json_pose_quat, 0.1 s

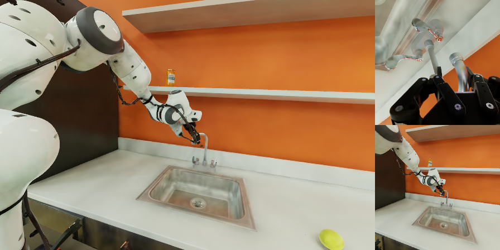R 746 -207 194, 51 -26 -82, 72 66 24, 45. Camera -91 -364 423, 96 25 -15, 26 -96 5
{"arm": {"position": [0.746, -0.207, 0.194], "rotation": [0.303, 0.414, 0.858, -0.007], "gripper": 0.045}}

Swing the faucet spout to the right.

{"arm": {"position": [0.719, -0.221, 0.200], "rotation": [0.301, 0.308, 0.902, -0.012], "gripper": 0.044}}
